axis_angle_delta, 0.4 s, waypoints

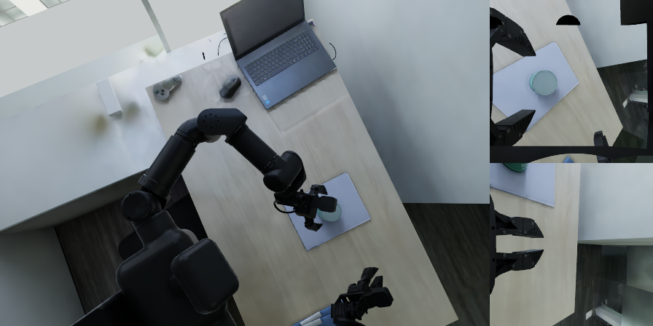R 498 -408 142, 70 -9 -71, -12 -99 0, 26. L 474 -105 154, 40 -41 -82, -71 -71 1, 106. Camera 254 87 1375, 6 9 -99, 83 -56 0

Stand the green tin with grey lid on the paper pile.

done
